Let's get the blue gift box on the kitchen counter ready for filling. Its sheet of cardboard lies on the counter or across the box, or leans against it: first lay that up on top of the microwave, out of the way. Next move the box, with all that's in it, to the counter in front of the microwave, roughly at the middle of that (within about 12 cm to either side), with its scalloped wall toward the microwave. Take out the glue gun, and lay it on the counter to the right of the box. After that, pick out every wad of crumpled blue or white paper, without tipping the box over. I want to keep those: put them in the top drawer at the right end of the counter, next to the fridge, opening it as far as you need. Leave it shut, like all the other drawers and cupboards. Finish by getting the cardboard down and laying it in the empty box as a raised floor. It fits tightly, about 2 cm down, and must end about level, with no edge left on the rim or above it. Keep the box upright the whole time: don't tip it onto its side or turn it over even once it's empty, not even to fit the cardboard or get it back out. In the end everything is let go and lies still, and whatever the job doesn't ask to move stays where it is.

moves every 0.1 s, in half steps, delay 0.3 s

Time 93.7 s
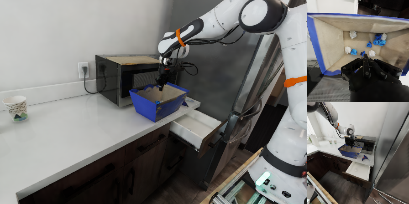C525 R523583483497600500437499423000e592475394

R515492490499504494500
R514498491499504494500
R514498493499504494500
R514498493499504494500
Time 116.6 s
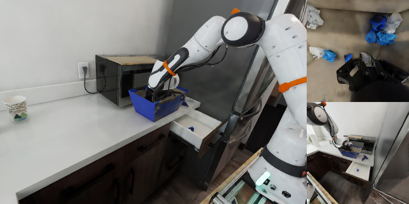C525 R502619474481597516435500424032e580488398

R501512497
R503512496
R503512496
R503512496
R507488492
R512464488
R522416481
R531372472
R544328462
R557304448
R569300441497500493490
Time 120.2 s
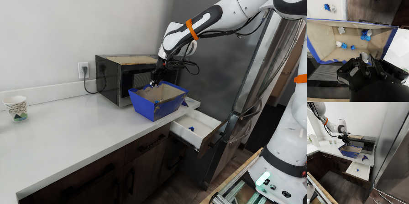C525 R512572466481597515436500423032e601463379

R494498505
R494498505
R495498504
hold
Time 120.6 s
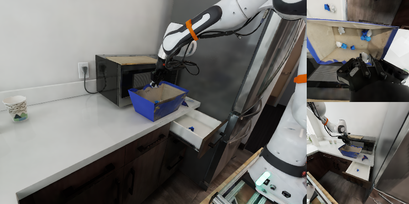C525 R512573466481597515436500423032e600463379

hold
hold
hold
hold
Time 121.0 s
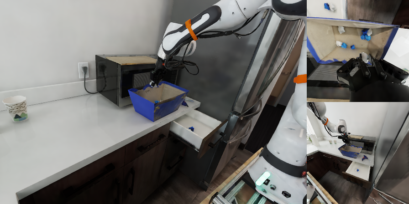C525 R511572466481597515436500423031e600463380

R528500509
R556500515
R606500532
R649498538501500502490
R675494537
R685488530
R681486523
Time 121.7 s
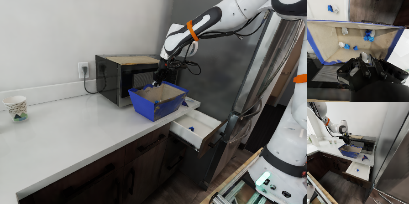C525 R518574471483597516435501424031e602463380

R678486520501498506490
R670490519501498506490
R668494518503498505490
R661500517503498505490
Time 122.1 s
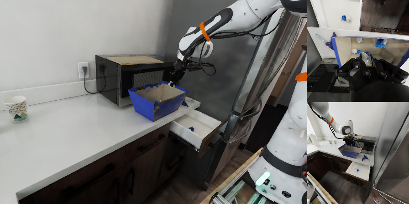C525 R545574481484597516434501425031e610460379

R654506518503498507490
R640516515503498507490
R633524514503498507490
R619538512503498505490
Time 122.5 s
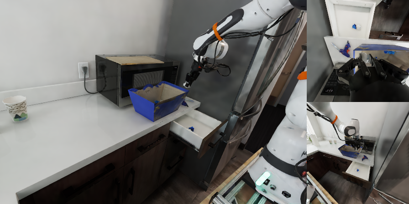C525 R571574487484597516433501426031e617458378

R608550513503498505490
R594572511
R583588512504500505490
R563612506
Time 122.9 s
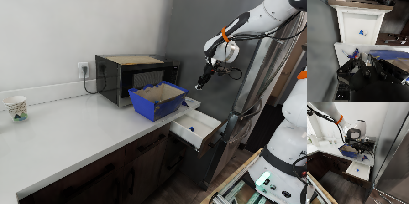C525 R594578492482597516432500427031e620458380

R549628501
R528650493503500501490
R512666488
R502678486504502500490
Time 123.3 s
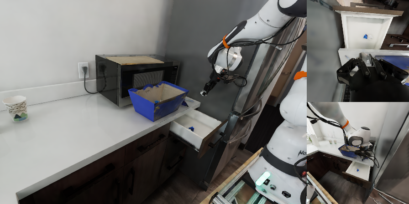C525 R605592494480597517431499427031e619462388

R498682487504502500477
R496678500504502500486
R494674512
R500500500500500500500
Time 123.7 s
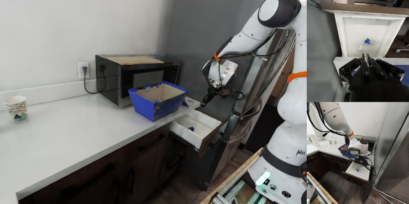C525 R605614491480596517431499428009e615470400

R500500500
R500464500
R494472492
R498482486
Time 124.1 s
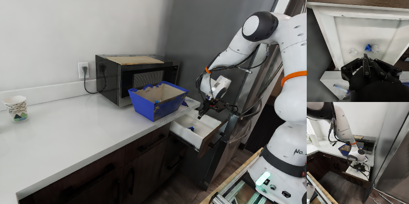C525 R604634490482597517431499428000e613481412

R499486483
R499486483
R502498495498502505540
R508508507499502507540
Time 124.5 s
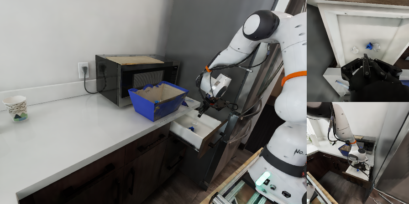C525 R604632491481597518431500428000e613481412

R515520522498502510540
R517532536499502512540
R520546548502500513540
R519556555502500513534
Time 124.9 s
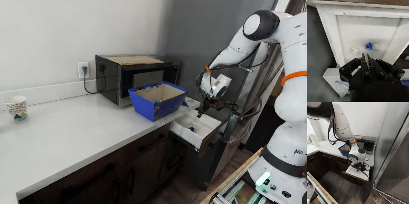C525 R604632491480596517430498429021e614481412

R515562555502498513525
R510566553502498513516
R498572547502498510507
R491578542503498507500
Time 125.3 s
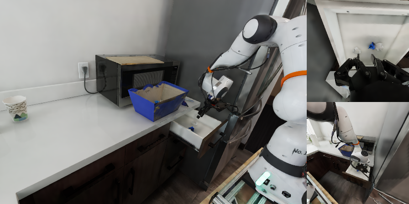C525 R606636496476596517429494430053e617485416

R486578535504498505500
R483576530
R487568528
R491560528
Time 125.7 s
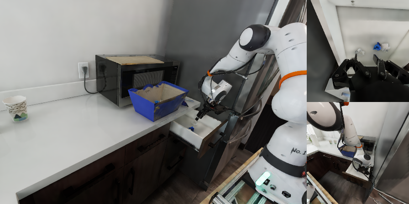C525 R606645500472595516430491430065e619494422

R499542527
R506528522
R509518520
R510514517
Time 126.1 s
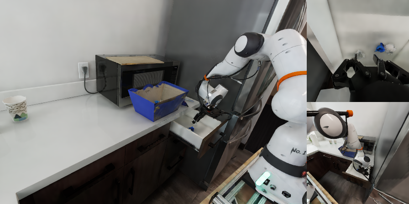C525 R603652502470594515430489429065e619500425

R510512515506500499460
R510512513506500499460
R509512509504500498460
R505510506502500499460
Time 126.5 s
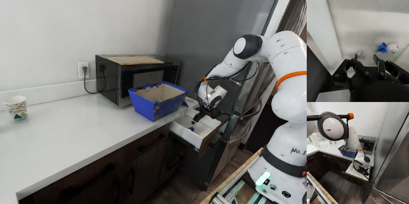C525 R603654503470594516430490429063e619502426

R502506504502500499460
R499502503500500500468
R498498501500500500476
R499498498500500500480
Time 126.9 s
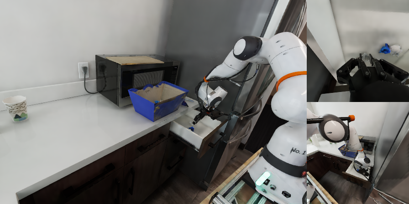C525 R604655504471594518430492429024e620503427

R498498496500500500482
R501500493498500501486
R500502491497500499488
R500502491497500499490
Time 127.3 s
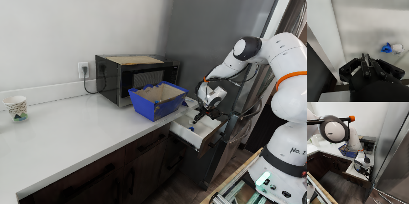C525 R604655505471594518430492429012e620504427

R500502491497500499490
R500502491497500499490
R500502491
R500502491
R500502491
R500502491497500499493
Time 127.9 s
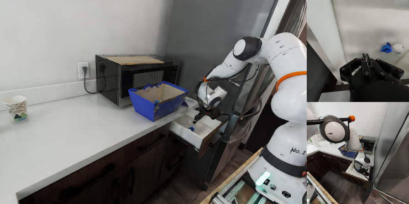C525 R604655505471594518430492429009e620504427

R502504490
R502502490
R501502493
R501496497
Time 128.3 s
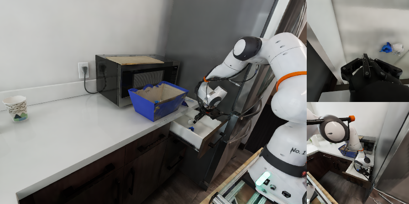C525 R604655505471594518430492429001e620504427

R500494500
R500500500
hold
hold
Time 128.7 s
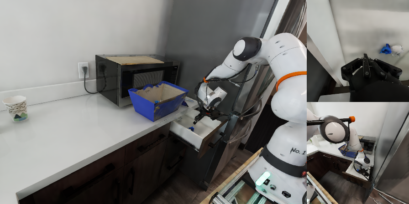C525 R604656504471594518430492429000e620504427

hold
R508474494500500500540
R517446490500500500540
R529396482500500500540
R535352472500500500540
R516320473496500500538
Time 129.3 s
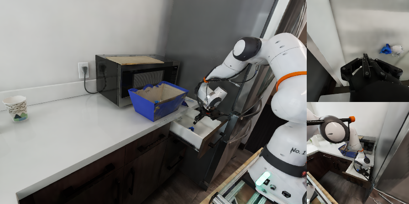C525 R605656504471594518430492429008e620503427

R492306473493498499529
R465304477492498497521
R447310481493498494512
R441318484492500493500
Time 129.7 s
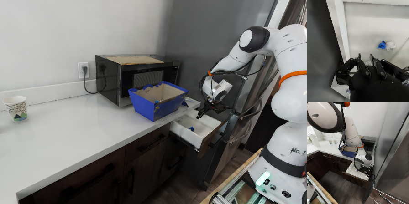C525 R610639505473594519430494429044e620491420

R445324486490500494500
R447332487490500494500
R451338490490500494500
R448356489491500491500
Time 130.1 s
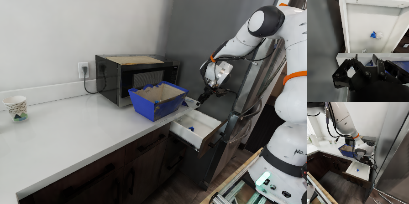C525 R602611507476596516431495428061e616475407

R441370488491500491500
R430394482491500491500
R424412479491500491500
R417436471490498489500
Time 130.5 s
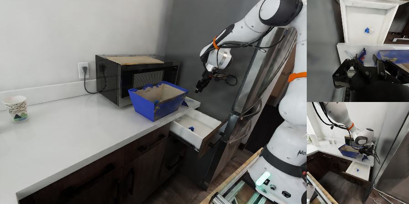C525 R592585506481597513431496427061e615466395

R415452465492498488500
R409470457491498486500
R404484451490498485500
R397500442489498485500
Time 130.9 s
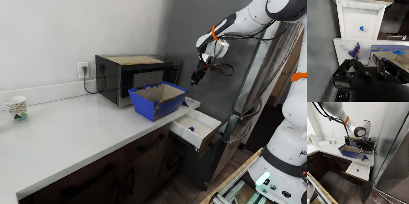C525 R579574502485598509432497427061e613463389

R391512439489498485500
R390528435490498485500
R388542436490498485500
R407544449491498486500
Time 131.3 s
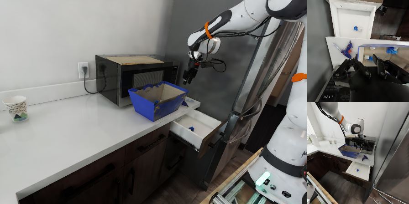C525 R565574494491599505433498426061e609463387

R427540464495500489500
R461524488497500493500
R484510503
R497498512
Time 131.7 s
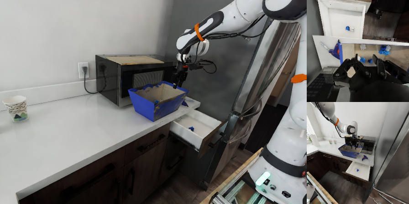C525 R549579482497600501434499425061e604465386

R500494513
R500494513
R500498509
R500502504
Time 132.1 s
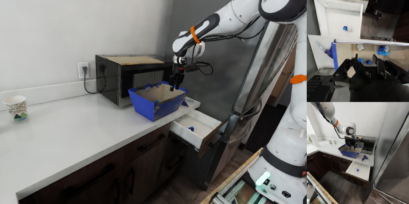C525 R545582480499600501434499425061e601466387

R498504501
R497502499
hold
hold
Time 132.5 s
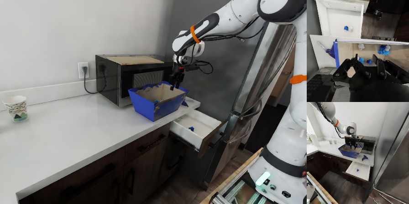C525 R546581482499600500434500425061e601466388

hold
hold
hold
R502524499500500500505
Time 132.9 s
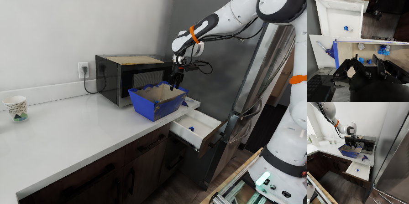C525 R545582482500600500434500425061e600467389

R502548499500502500505
R502596499
R499636503
R497658504
R495664503
R495632503
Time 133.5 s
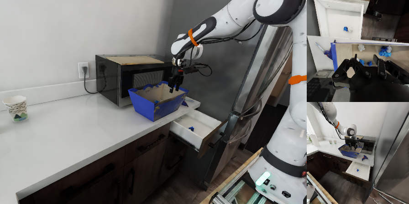C525 R546588482501600499433500425065e599469391

R495600504503500505500
R494566507503500507500
R492546511503498507500
R492536511503498507500
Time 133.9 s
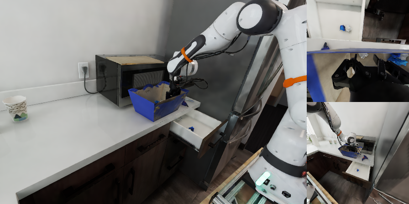C525 R546613481503600498432501426065e592478398

R492534511503498507500
R492526511503498507500
R493518512505496506500
R493510512505496506500
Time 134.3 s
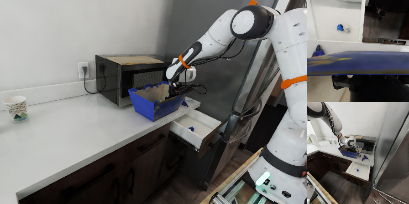C525 R547619480503600498432500427065e591481401

R493504512505496506500
R494502510503496507460
R494502510503496507460
R496504506503498505460
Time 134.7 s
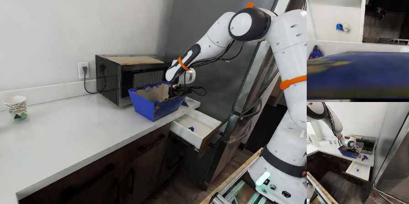C525 R546621481503600498432500427065e590482402

R499504503502498504460
R500504500501500502460
R501504497500500500461
R501504497500500500461
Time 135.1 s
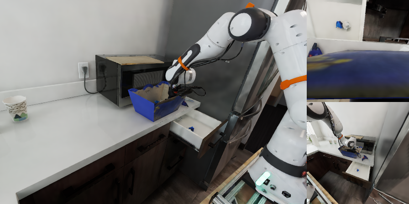C525 R545621482500600500433500426039e590483402

R503504496500500500461
R503504496
R503504496
R503504496
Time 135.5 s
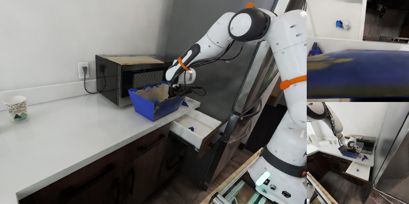C525 R545621482499600500433499426039e590482401

R503504496
R503480496
R503454496
R503408496
R506368493499500498463
R509330487498500496463
R514308482497500495463
R517304479497500495490
R517312476497502493490
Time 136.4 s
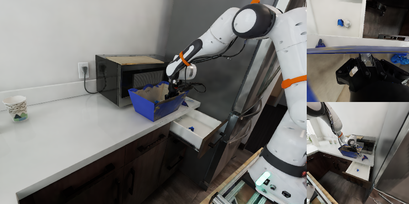C525 R544611484497600501433499426037e593478399

R520350477497504493490
R520388477498506492490
R519436480498506490490
R518470482498506490490
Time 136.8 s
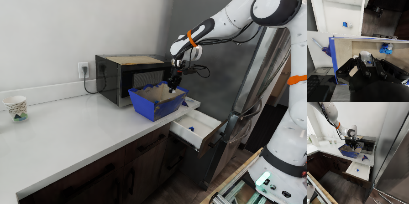C525 R543581484496600501435498424037e600468390

R517490485498506490490
R516494486498506490490
R516494488498506490490
R516494488498504490490
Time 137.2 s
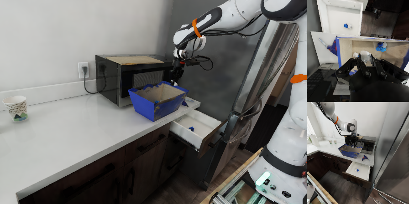C525 R543574484495600501435498424037e603465387

R513492490498504492490
R507492492
R505492496
R501492497
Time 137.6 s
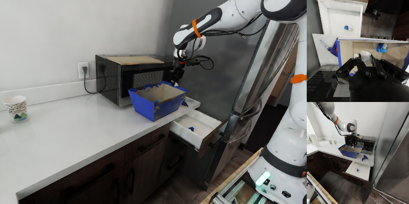C525 R545574483498600500434499425037e603465387

R502494499
hold
hold
hold
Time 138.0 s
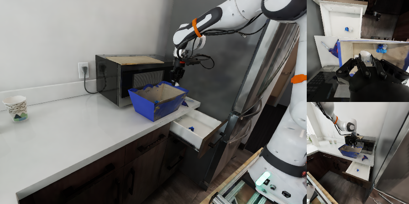C525 R545573482500600500433500426037e603465386

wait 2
R525490497
R553476495
R591468492
R622464486501500502490
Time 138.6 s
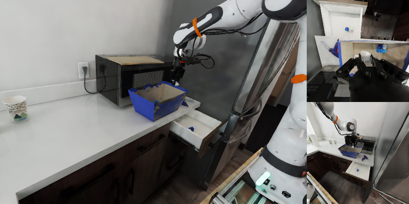C525 R546572482500600500433500426037e603464386

R632486480
R632508475500498504490
R618542473
R603568480503496505490
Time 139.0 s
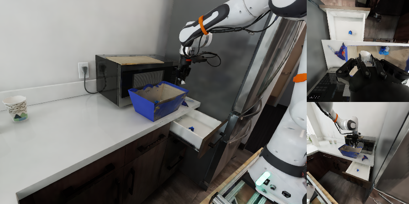C525 R557568483502600500431501428037e608462383

R590598484504496505490
R583618487504496505490
R574640492504496505490
R567658497504498505490
